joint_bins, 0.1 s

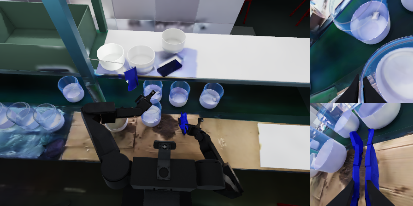R joints 1 34 17 -118 -69 -21 36, 389 -169 124, 70 55 -46, 19 -76 -62, 14. L joints 79 -34 -100 106 50 45 -68, 518 138 208, 65 7 -75, -45 -77 -46, 6. Camera -146 40 1254, 53 2 -85, 5 -100 2

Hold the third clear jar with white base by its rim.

132 127 126 137 123 139 123 0 128 123 130 126 130 125 130 0
